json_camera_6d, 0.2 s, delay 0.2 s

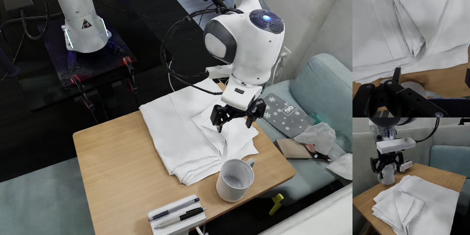R 173 33 710, -1 65 76, 98 -14 13, 88. Camera 717, 0 -61 -79
{"arm": {"position": [0.173, 0.033, 0.710], "rotation": [-0.194, -0.748, 0.634, 0.981, -0.142, 0.133], "gripper": 0.088}}

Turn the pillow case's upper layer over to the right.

{"arm": {"position": [0.157, 0.014, 0.732], "rotation": [-0.203, -0.765, 0.611, 0.979, -0.160, 0.125], "gripper": 0.088}}
